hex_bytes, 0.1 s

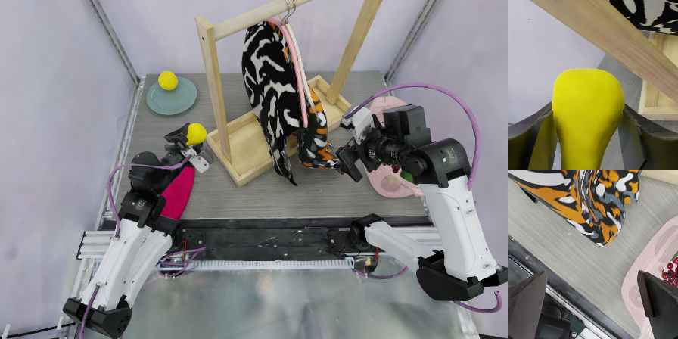R 261 619 362, -37 74 57, 69 -19 70, 86. L -175 621 435, 55 2 84, 52 77 -36, 49. Camera 902, -1 89 46, 100 1 0

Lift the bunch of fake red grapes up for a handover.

7EA84880C7BA7EC84F00C7AA7C982E82B7B57A5EB0
